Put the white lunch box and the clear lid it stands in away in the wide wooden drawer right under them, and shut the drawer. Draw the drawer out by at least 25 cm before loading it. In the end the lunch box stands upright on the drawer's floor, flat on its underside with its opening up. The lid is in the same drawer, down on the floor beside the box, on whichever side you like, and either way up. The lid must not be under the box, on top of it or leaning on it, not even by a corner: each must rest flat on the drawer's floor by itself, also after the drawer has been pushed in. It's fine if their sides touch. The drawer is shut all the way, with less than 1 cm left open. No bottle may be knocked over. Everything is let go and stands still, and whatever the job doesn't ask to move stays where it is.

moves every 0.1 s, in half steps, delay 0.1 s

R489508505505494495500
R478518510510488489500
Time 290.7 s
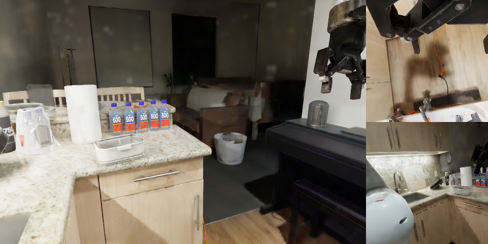C514 R591524382485596475404480480088e603450280

R459532519520478482500
R448544522527472475500
R441550521530468472500
R438550518531466469500
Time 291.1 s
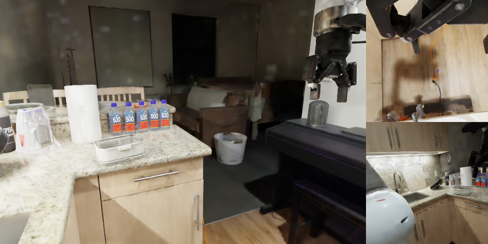C514 R584529386497598483406491467088e602450280

R440548517534468471500
R443546519536468470500
R443548519534468473500
R441548519532466473500
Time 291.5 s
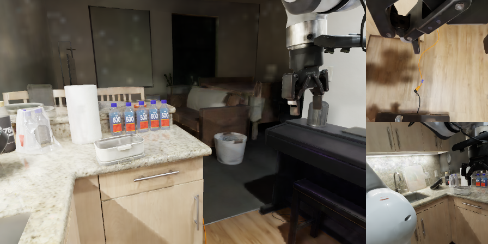C514 R574537390513599499414511451088e601450278

R439550520530466474500
R436550523530464474500
R434552525529464474495
R433554529529464474495
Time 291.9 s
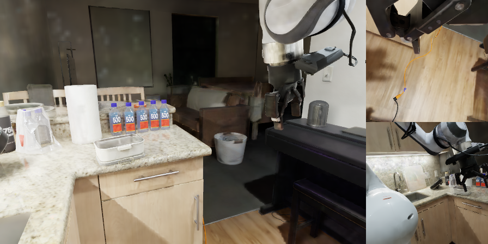C514 R564544394524596517427529438088e599450279

R431554530527462475494
R430556532527462475500
R425556531523462478500
R423558532522462480500
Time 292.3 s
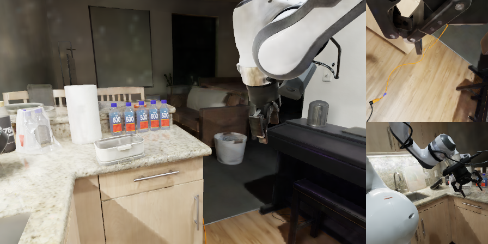C514 R554552398531589535446546430082e595448283

R442546525515470488500
R443546527516470490500
R440546532516468490500
R451536527514474490500
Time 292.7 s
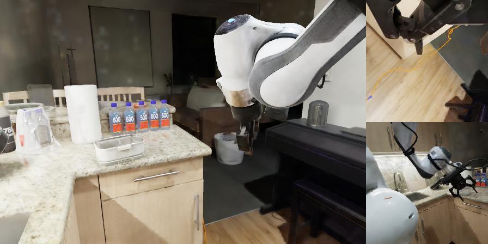C514 R544559402529583547462556426082e590447290

R445544526514472490500
R438546532516468490500
R446536530515474492500
R438542534514472497500
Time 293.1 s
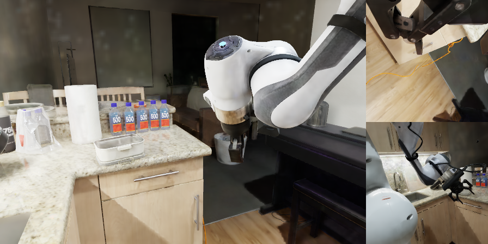C514 R537565405526577558478563425082e585447297

R431544538514470499500
R435540537513472501500
R431548536511470501500
R423550538511468503500
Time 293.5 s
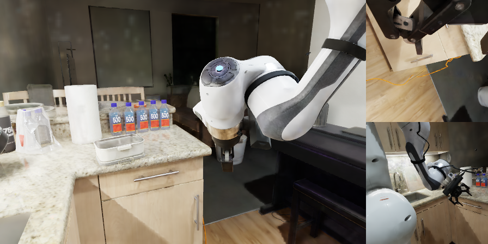C514 R528571408518573566491568427082e581448305

R430544534511470503500
R424550536511470503495
R421552537512466505495
R426546533510470506500
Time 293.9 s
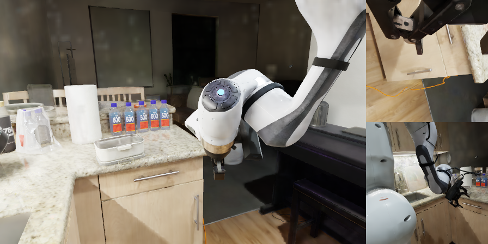C514 R519577412507568573504573432077e577450315

R424550534510470508500
R418552535513468511500
R425546531513472511500
R427546531513472511500
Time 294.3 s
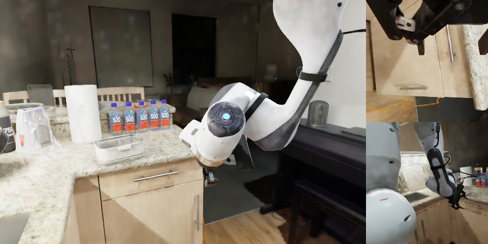C514 R509584416492564577512577437077e573454325

R431542530513476511500
R435536529513478511500
R440530525511480510500
R455520520508486508500
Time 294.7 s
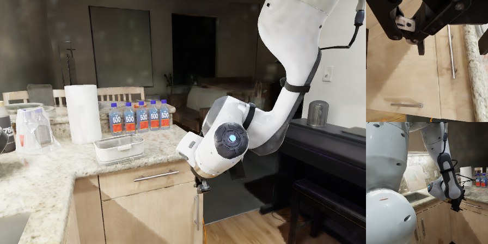C514 R502591419480559578517581443077e570458333

R463514518508490506500
R467510515508492506500
R469508514508492506500
R470508512508492506500
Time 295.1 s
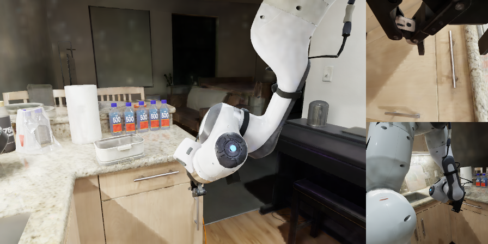C514 R498593421475557578519582446077e568461337

R474510513506492507500
R474510513506492507500
R474508513506492507500
R480506511506494507500
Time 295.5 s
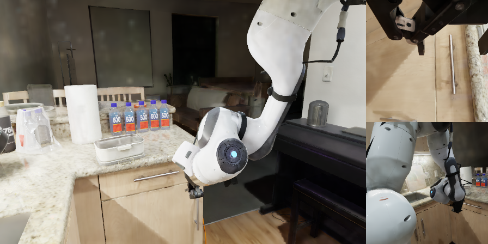C514 R495595422471555578520583449077e567463340

R484502508503496505500
R489500507
R491496504
R491496504
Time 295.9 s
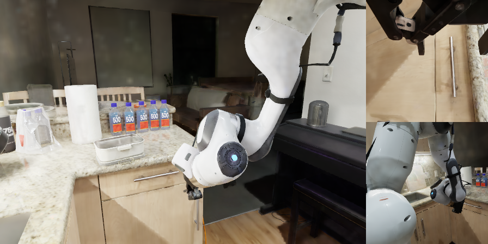C514 R494596422470555578521584449077e566464341

R493496504
R495496505
R497498505
hold
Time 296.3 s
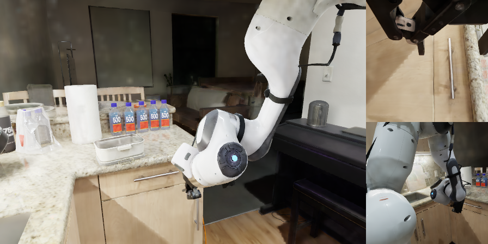C514 R493595423469553579520584450077e566464341

hold
hold
hold
hold
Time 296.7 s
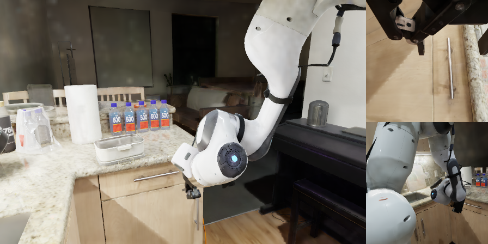C514 R493595423469553579519585450077e566465342

R486508518502500500492
R470518536504500501492
R455528557504500501484
R443540568504500501491
R440544571504498499493
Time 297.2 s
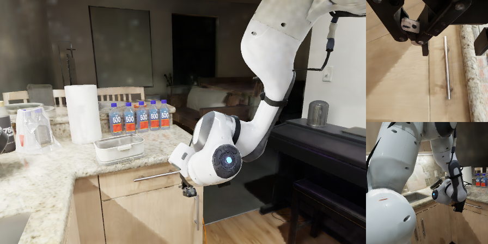C514 R490596428468551580517586452063e565467345

R436548574505498497492
R435548576505498495491
R434546574505496495491
R435548576505496495489
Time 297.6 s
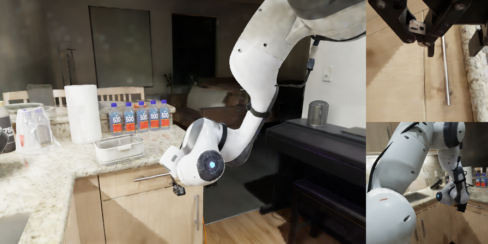C514 R481601440468549581514587453050e561478354

R437550578505496495491
R439550577504496493493
R443554578504496493500
R447556577502496491500
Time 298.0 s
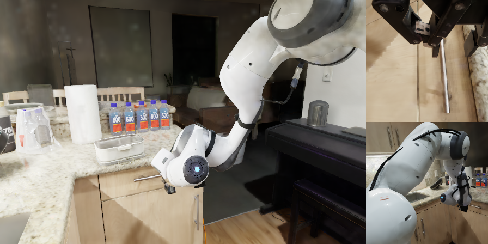C514 R473606451468546583513589456041e558488360

R454556570500494492500
R460552562498494492500
R467544548498494492500
R472536536498494492500
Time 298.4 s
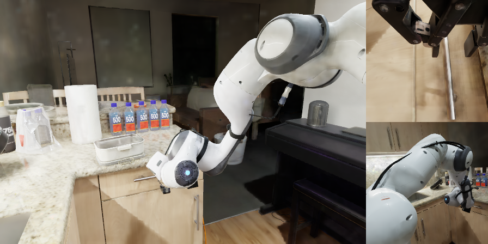C514 R469612461468545584512589457041e556499365

R475526523498494492500
R479520514498494490500
R483514504498494490490
R487512499498494490490
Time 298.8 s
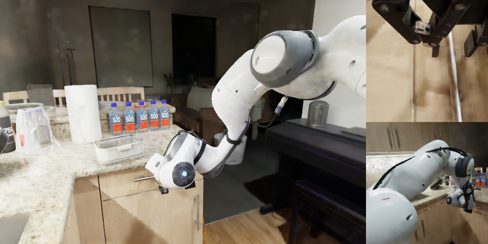C514 R467614465468545583513589457039e555504366

R491510496498494492492
R492510494498496492500
R492508494498496492500
R492508492498496492500
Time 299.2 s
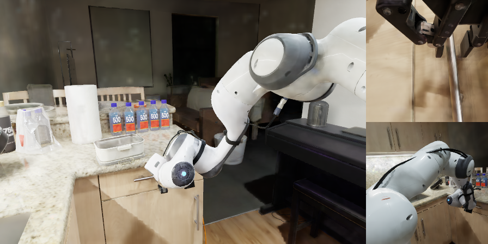C514 R467615465468545583513589457031e554505367

R494506493496496493500
R495504495497498495500
hold
hold
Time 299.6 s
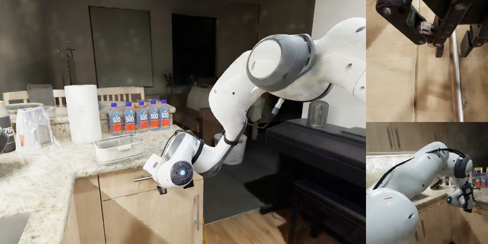C514 R465615464468547582517588456031e553505366

R504502501500500500468
R504502501500500500468
R504502499500500500471
R501500498500500500481
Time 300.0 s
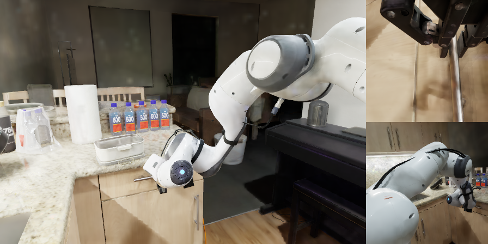C514 R465615464468547582517588456012e553505366

R503504495500500500488
R503504495500500500488
R503504495500500500488
R503504495
R503504495
R503504495
R503504495
R508504483
R513504470
R523504443
R534504415
R536504406
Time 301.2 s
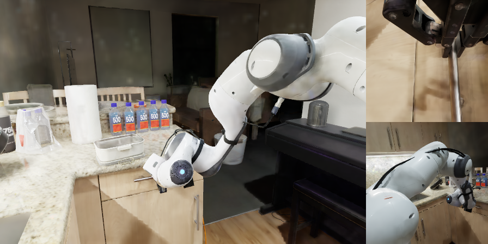C514 R466615463468547582517588456012e553503365

R542504390
R546504381
R546504381e503424462
R549504376e502424458
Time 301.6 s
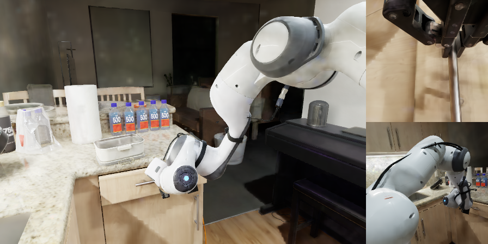C514 R470615452469547583518588456012e553496362

R550504372
R549502376
R551502374
R550502372
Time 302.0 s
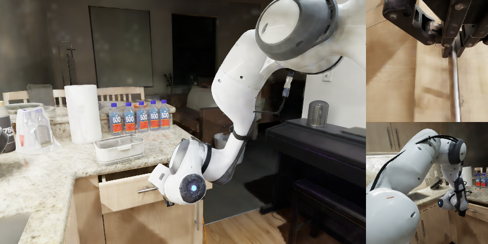C514 R475615440469547583518588456012e553489358

R548502379
R549502376
R549502374
R548502379
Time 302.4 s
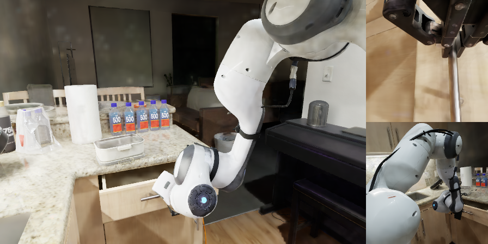C514 R480615428469547583518588457012e553483353

R549502376
R551502374
R548502379
R548502381
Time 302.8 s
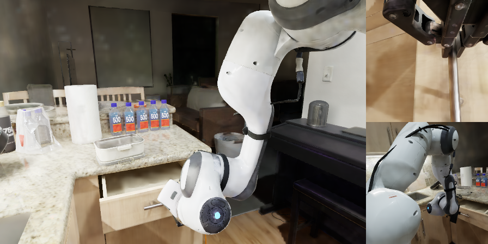C514 R484615417469547583518589457012e553479350

R545502385
R541502395e494468460
R533502417e494476467
R528502425
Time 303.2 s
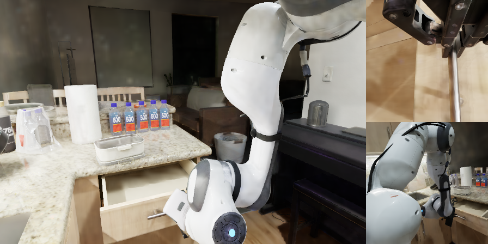C514 R489615404469547583518589457012e553475346

R526502433
R524502438
R524502440
R520502448
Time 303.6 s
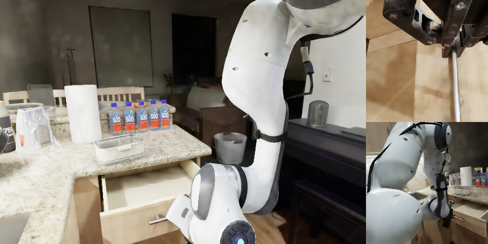C514 R491615400469547583518588457012e552473344

R520502449
R518502450
R520502449
R520502448
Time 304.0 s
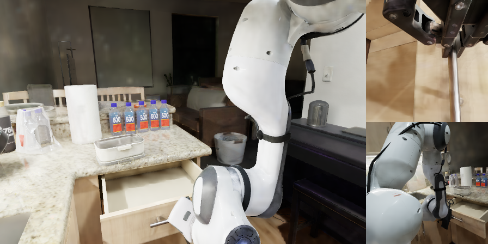C514 R492615397469547583518588457012e552473342

R520502449
R517502454
R515502461
R513500464
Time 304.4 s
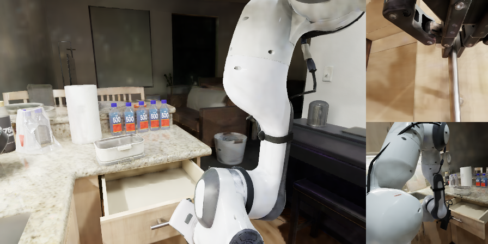C514 R493615395469547583518588457012e552472342

R514500466
R514500466
R514500466
R514500466
R512500466
R512500466499498502528
R512500466499498502528
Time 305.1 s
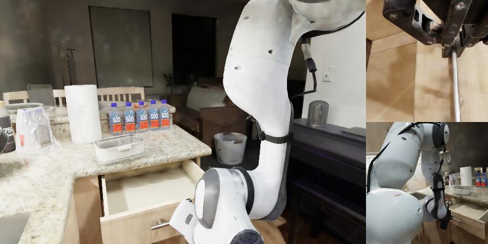C514 R493615395469547583518588457012e552472342

R512500466499498502527
R508496473499500504519
R502490483500500506510
R499486494
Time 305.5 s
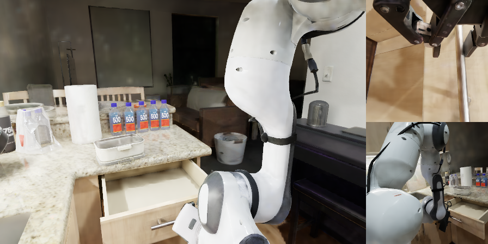C514 R494617391468548582518588455040e552472341

R498486499
R499488502
R500490506
R498492509
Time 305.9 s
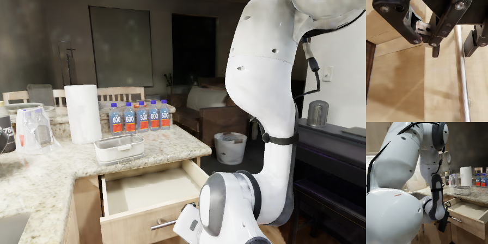C514 R494616390468548582517588455040e552472341

R500494506
R499498504
hold
R507494488
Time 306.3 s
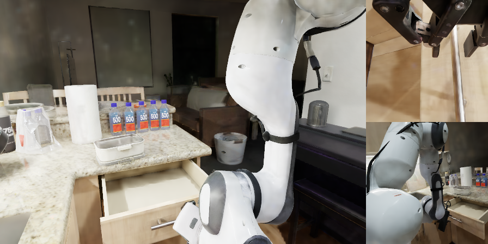C514 R494615391468547582517588456040e552471340

R513484472
R515460463495506505500
R517434461488514511500
R511410477482522519500
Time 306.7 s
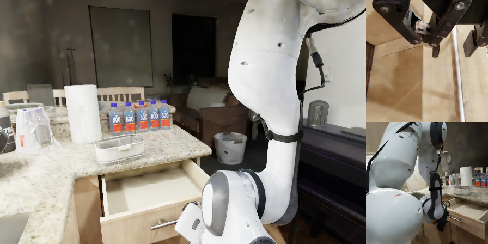C514 R496612387469548582514588454040e555467337

R506394490475526523500
R498388509470530526500
R493388520468530529500
R478388543470534528500
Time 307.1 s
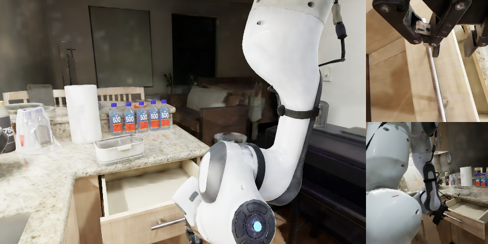C514 R496598387474554580496582443040e563458327

R462388561470536526500
R442394581470538522500
R429400594469534518500
R427420595473528515500
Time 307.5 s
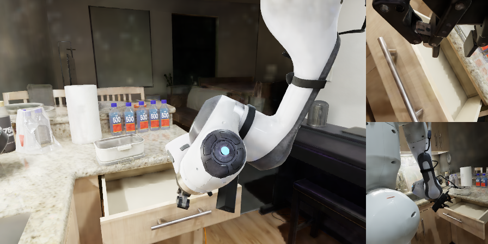C514 R492581397484561577472572437040e570453319

R430440590475522515500
R435456585476520512500
R447480561481512507500
R444488564480510509500
